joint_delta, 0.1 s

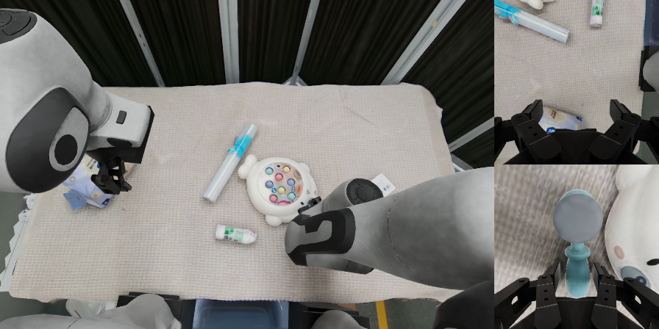R joints 21 6 -7 -172 18 177 -165, 292 -209 24, 0 0 -100, 90 43 0, 42. L joints 0 -41 1 -154 0 111 46, 324 251 318, -2 -1 -100, -100 2 2, 85. Camera 136 7 827, 39 2 -92, 8 -100 2

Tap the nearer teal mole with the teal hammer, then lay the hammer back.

R492507506504502502494500
